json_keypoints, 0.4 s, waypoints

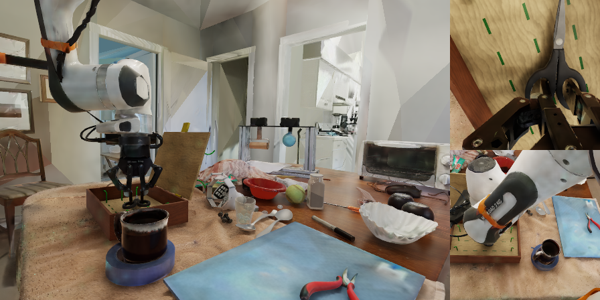R 398 180 45, -1 -6 -100, 93 -38 2, 19. Camera 166 -401 233, 68 73 -9, 74 -68 3
{"arm": {"points": [399.1, 187.2, 164.6, 380.3, 187.5, 44.5, 416.4, 172.8, 45.1]}}

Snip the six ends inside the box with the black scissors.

{"arm": {"points": [399.8, 190.7, 152.6, 386.0, 192.4, 32.5, 412.5, 181.6, 32.7]}}
